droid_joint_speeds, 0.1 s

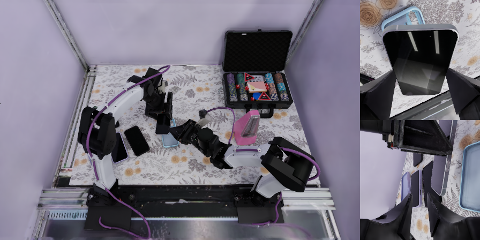R joints 55 87 31 46 14 61, 249 47 155, 73 66 -18, 24 -50 -83, 22. L joints -24 110 90 -54 15 -19, 339 95 113, 14 -35 -93, -16 -93 33, 71. Camera -171 6 965, 50 1 -87, 1 -100 -1

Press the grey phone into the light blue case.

[-0.02, 0.00, 0.01, -0.02, -0.06, 0.00, 0.75, -0.22, 0.45, 0.32, -0.42, -0.36, -0.63, 0.66]
